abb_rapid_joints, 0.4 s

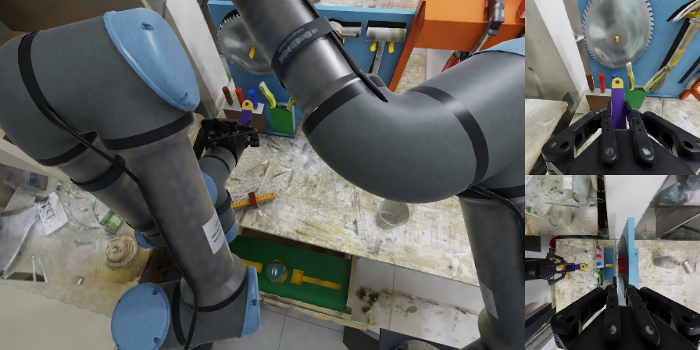R joints -49 -136 -34 -90 98 -48, 696 214 838, 4 22 -98, 100 -2 3, 12. L joints -67 -127 -154 69 71 8, 496 235 623, 87 2 -50, 4 -100 3, 28. Camera 97 -13 1296, 35 22 -91, 23 -96 -14
T_ROB_R: MoveAbsJ [-49.3,-136.1,-33.6,-90.2,98.5,-48.3], vmax, fine, tool0;
T_ROB_R: g_MoveTo 12.5;
T_ROB_L: MoveAbsJ [-66.6,-126.9,-154.1,69.5,71.0,8.0], vmax, fine, tool0;
T_ROB_L: g_MoveTo 28.0;

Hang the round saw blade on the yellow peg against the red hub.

T_ROB_R: MoveAbsJ [-51.6,-131.2,-34.8,-93.9,99.4,-49.9], vmax, fine, tool0;
T_ROB_R: g_MoveTo 12.1;
T_ROB_L: MoveAbsJ [-94.3,-115.9,-156.2,41.6,109.8,-27.4], vmax, fine, tool0;
T_ROB_L: g_MoveTo 0.5;
